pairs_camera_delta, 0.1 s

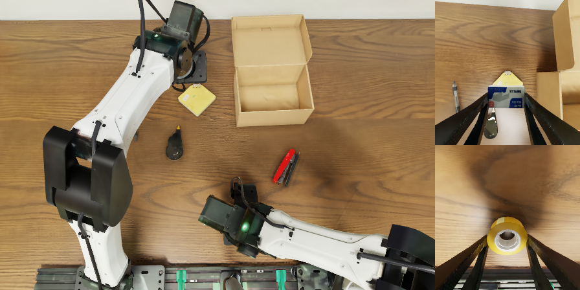R 64 202 742, 0 24 97, 100 -7 2, 55. L -71 -181 746, 6 -12 99, 100 -3 -6, 52. Camera 789, 0 -33 -94

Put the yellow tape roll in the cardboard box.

R: rotation rx=+0.1 ry=+0.1 rz=+0.0 grip=-41 | L: position x=+31 y=+27 z=-28 rotation rx=+0.6 ry=+6.1 rz=+6.6 grip=-41
